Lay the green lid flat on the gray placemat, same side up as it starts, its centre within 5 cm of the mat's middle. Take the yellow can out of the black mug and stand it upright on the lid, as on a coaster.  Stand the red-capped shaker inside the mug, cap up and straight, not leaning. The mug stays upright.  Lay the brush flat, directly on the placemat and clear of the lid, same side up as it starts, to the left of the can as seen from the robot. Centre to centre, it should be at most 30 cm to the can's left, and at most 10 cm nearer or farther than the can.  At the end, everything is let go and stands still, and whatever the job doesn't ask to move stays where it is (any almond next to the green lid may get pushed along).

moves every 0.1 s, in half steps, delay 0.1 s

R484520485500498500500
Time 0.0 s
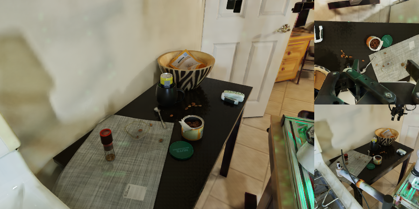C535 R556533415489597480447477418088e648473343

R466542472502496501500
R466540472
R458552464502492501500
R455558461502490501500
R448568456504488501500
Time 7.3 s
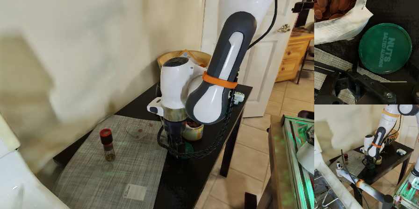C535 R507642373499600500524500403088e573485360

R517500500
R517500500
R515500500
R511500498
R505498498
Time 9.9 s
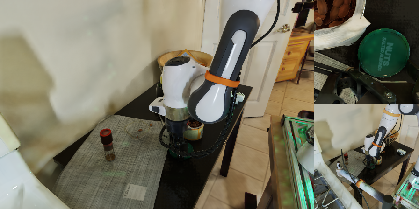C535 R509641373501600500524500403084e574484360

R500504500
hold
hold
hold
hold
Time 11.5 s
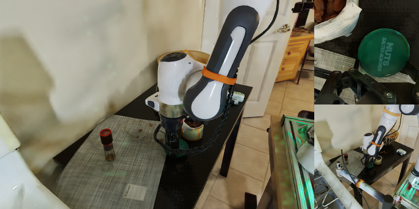C535 R504638374498600502505502400084e575483358

R472476495495556496490
R472480495495556496490
R472484495495556496490
R470488495495558496490
R471490493495558496490
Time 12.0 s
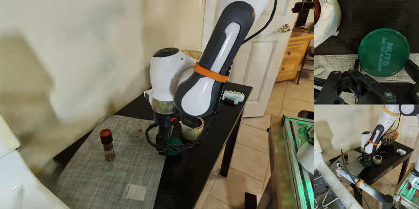C535 R498634375498600502466501406084e574483356

R471494493493558495490
R471496493493558495490
R472496495493556495490
R472496495494556493490
R472496494494556493490
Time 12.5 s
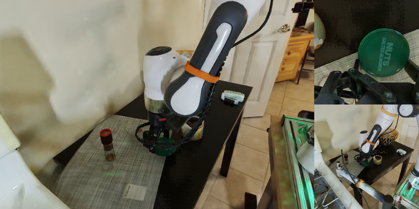C535 R494634375498600502438500422084e572485353

R471496493495558496490
R471496493495558496490
R471498491493558495490
R471498491493556495490
R471498493493556495490
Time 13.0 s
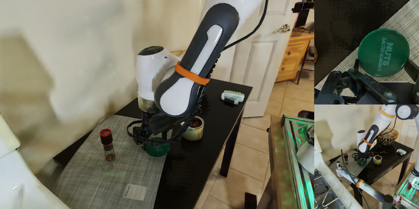C535 R489633376498600503412500452084e570487351

R471498493493556495490
R471498491493558495490
R471498491493558495490
R471498491493558495490
R469500490493556497490
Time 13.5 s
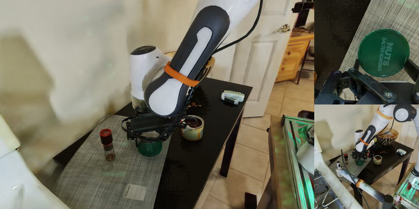C535 R484633376498600503401499486084e567489348

R469500490493556497490
R469502490493556495490
R468502489493556495490
R465502491493556495490
R463504490493556497490
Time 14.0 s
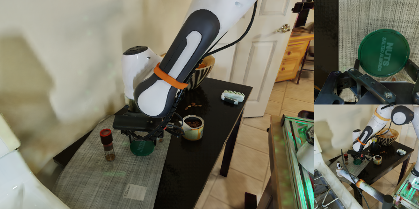C535 R480633377498600503402498518084e565492346

R461508491493558497490
R461510491491558496490
R464518492491542495490
R469524492491526495490
R476526491493514495490
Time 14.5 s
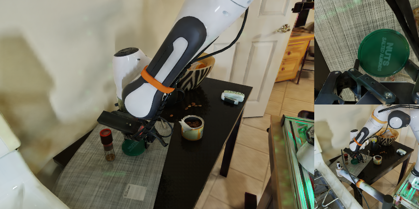C535 R474634378498600503413497549084e561496343

R480526490493510497490
R485518488491506496490
R490516487491504496490
R492516488491504496490
R494518487491504496490
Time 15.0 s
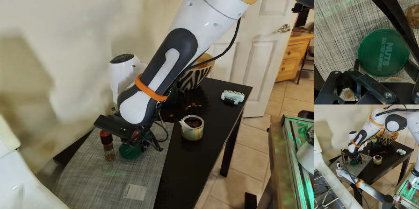C535 R471638378499600504415497552084e557500342

R494516487490502498490
R494512487490502498490
R492506486490502498490
R492504486490502498490
R493504484490502498490
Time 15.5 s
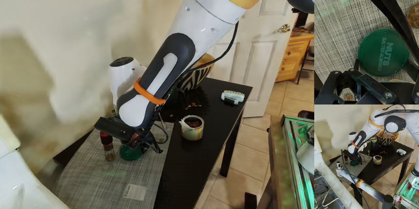C535 R471640379500600504415498553084e556502342

R495504485490502498490
R497502486490500498490
R498502489492498499490
R500500494
hold
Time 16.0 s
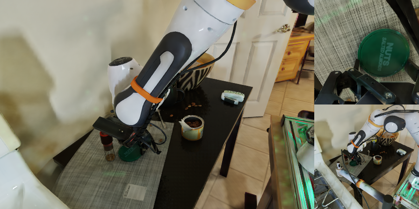C535 R470641377500600500416500554084e556502343

hold
hold
hold
hold
R503500499500500500514
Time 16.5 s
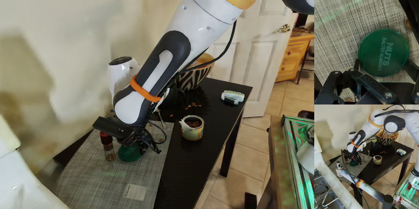C535 R470641377500600500415500553084e556502344

R503500499500500500505
R503500499500500500505
hold
hold
R503498503
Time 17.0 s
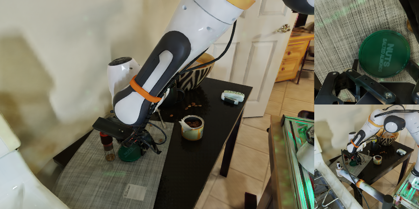C535 R470641377500600499415501553088e556501344

R503498503
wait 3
R501468503
R501436503502498501500
R509392505502488501500
R521358506501478498500
R547346518501470498500
R572350530501468498500
R591384538501468498500
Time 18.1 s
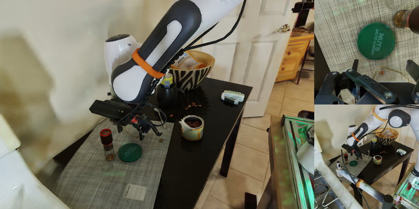C535 R471620381499600500410499543088e565492345

R601418539499468497500
R601444539499470497500
R576466525501478498500
R573480528501478498500
R574488535502474501500
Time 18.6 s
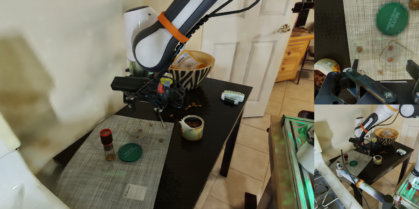C535 R486610389501600499404501528088e578481351

R581492546504470501500
R562490539503478503500
R562490539503476503500
R563492542502474505500
R571498549504470506500
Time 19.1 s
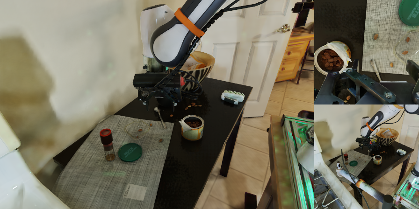C535 R499611396502600498401503513088e584477354

R555496541504476506500
R557496541504476506500
R561496543504472506500
R568498550505468504500
R553496540505476504500
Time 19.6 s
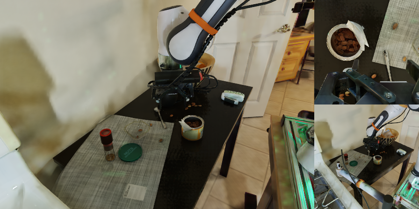C535 R511613405502600498400502496088e589475358

R555494541502474505500
R558496544504472506500
R568498552504468506500
R552496542504476506500
R554494543504474506500
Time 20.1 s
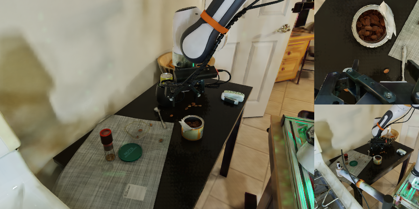C535 R522615412502600498402502482088e593474361

R557494546504472506500
R567498554505468504500
R552496544505476504500
R552496544505474504500
R555496547504472506500
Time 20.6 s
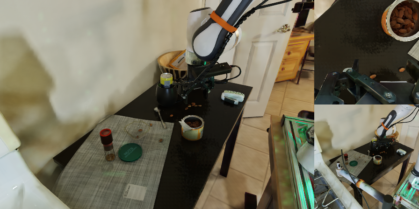C535 R535617420503600498406502465088e598473364

R565498553504468506500
R549496545504476506500
R551496546504476506500
R552496548504474506500
R562498554504472506500
